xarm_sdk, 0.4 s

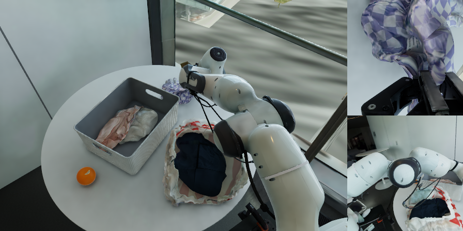R 855 -269 84, 50 -9 -86, 85 -16 50, 17. Camera 60 336 969, 56 -33 -76, -51 -86 0
arm.set_servo_cartesian([855.2, -268.9, 84.0, 149.7, -0.3, 79.4])
arm.set_gripper_position(161)

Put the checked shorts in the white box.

arm.set_servo_cartesian([846.7, -252.7, 208.9, 151.7, -0.1, 81.4])
arm.set_gripper_position(0)
